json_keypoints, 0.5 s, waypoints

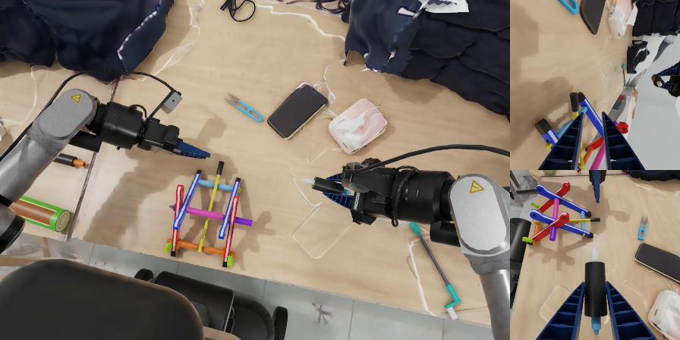R 355 -237 179, 3 69 -72, 100 -1 4, 27. L 371 54 93, 5 -89 -46, 0 -46 89, 23. Camera 189 -120 911, 21 6 -98, 26 -97 0
{"right": {"points": [350.7, -320.4, 265.8, 331.5, -237.0, 178.5, 378.0, -237.2, 180.5]}, "left": {"points": [365.2, 159.7, 148.8, 370.8, 43.5, 112.4, 370.8, 63.5, 74.2]}}

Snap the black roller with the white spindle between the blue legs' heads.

{"right": {"points": [303.7, -133.8, 338.3, 267.5, -68.2, 244.0, 287.0, -65.5, 240.6]}, "left": {"points": [365.0, 159.8, 148.7, 370.6, 43.6, 112.2, 370.6, 63.6, 74.1]}}
